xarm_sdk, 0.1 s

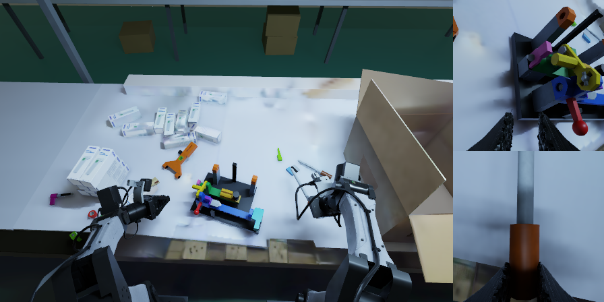R 297 -292 129, 27 9 -96, 19 -98 -4, 20. L 317 231 126, 65 -62 -45, -36 -77 53, 21. Camera -53 -8 872, 62 3 -78, 4 -100 -1
right.set_servo_cartesian([296.7, -291.5, 128.9, -177.3, -16.5, 10.0])
right.set_gripper_position(180)
left.set_servo_cartesian([317.3, 230.9, 125.9, 130.3, -45.9, 14.9])
left.set_gripper_position(192)

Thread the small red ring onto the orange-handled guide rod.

right.set_servo_cartesian([320.3, -288.2, 139.1, -178.0, -24.8, 18.4])
right.set_gripper_position(0)
left.set_servo_cartesian([317.2, 230.7, 126.0, 130.3, -45.9, 14.9])
left.set_gripper_position(188)
